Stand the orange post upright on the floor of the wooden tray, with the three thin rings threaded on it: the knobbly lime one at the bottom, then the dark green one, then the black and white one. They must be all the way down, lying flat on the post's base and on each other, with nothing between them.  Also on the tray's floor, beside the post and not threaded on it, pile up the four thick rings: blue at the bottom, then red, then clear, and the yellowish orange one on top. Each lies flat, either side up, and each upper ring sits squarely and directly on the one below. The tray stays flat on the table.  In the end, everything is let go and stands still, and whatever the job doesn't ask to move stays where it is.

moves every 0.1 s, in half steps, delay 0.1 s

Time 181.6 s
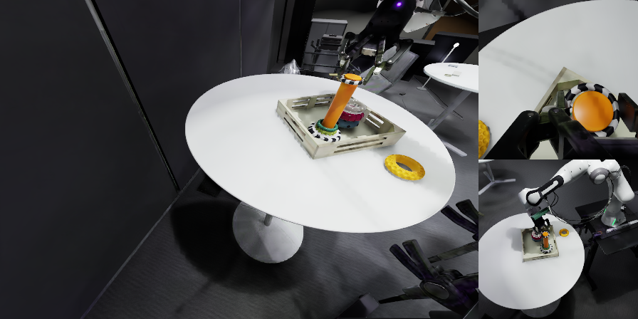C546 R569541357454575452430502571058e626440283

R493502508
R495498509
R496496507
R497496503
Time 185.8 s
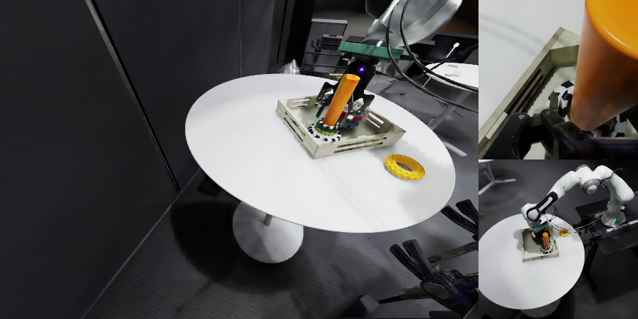C546 R567572358453574452430502571070e622456293

hold
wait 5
R514486508
R526472518
R552446535508496494500
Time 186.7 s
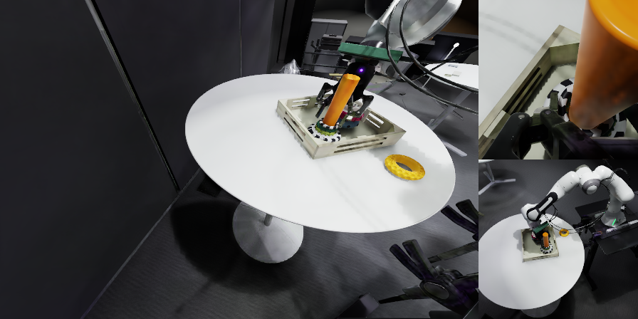C546 R567573359453574452430501571070e622456293

R575424544516490488500
R594420522520484481500
R599422497523480478500
R592436474522482477500
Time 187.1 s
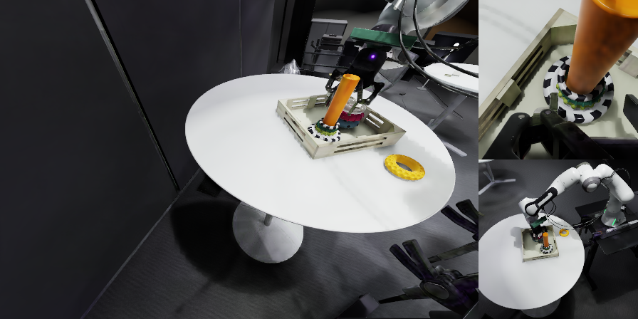C546 R576565366456579458428497570070e624452291

R586460443522482475474
R583480421525482474474
R582490404527480475477
R563492417521484479486
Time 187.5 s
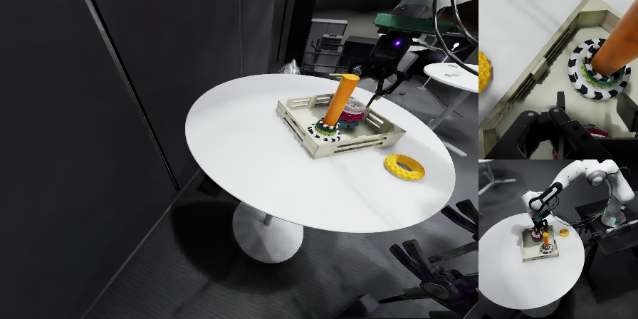C546 R587560363466587465423496564053e626442284

R560494412520486481495
R561500410523484480500
R568506401526482477500
R552498418520486481500
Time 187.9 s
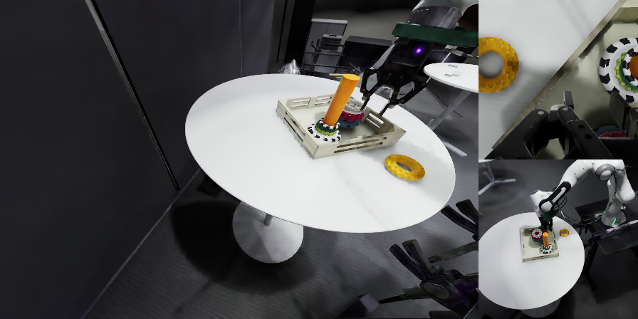C546 R595563353477594474419496558044e625431274

R547502414520486481500
R547506416524484482500
R551516409527482479500
R541508427520486483500
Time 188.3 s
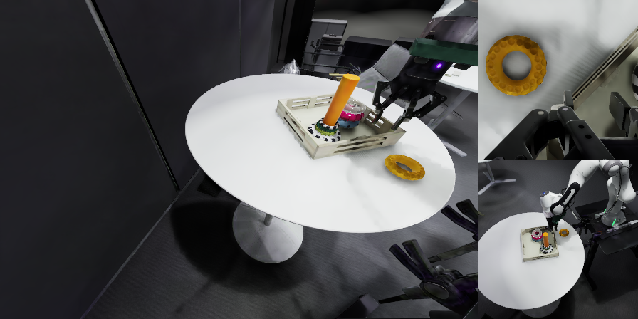C546 R599567344485597482416497553044e626426267

R534510431519486485500
R530510444519488487500
R527514452519490487500
R524514455517492486500
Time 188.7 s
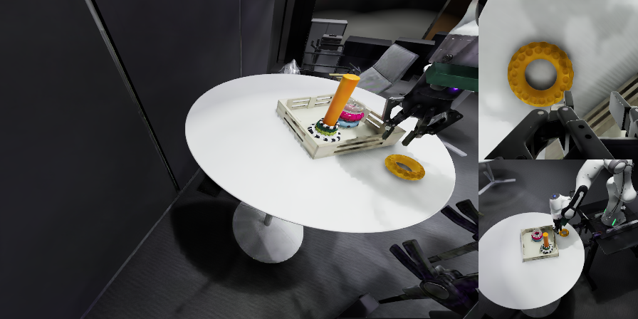C546 R603572334493599491412498547044e626422261

R519508464514494488500
R511504476511496491500
R508502486508498494500
R506500494506498495500
